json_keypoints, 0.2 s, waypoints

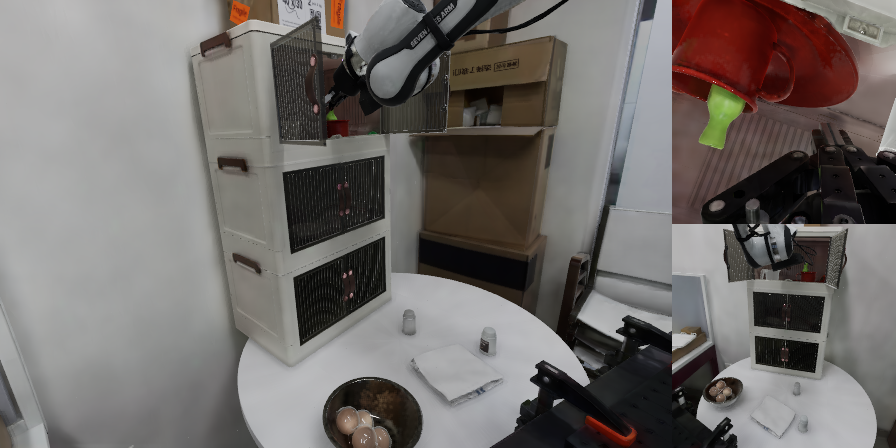R 849 80 644, 82 19 -53, -40 86 -31, 0. Camera 22 472 612, 86 -43 -29, -46 -88 -5
{"arm": {"points": [750.2, 58.2, 707.8, 853.1, 71.9, 646.8, 845.1, 89.1, 640.6]}}

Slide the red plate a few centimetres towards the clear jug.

{"arm": {"points": [786.5, 50.9, 668.4, 883.0, 71.2, 599.2, 874.8, 89.7, 596.3]}}
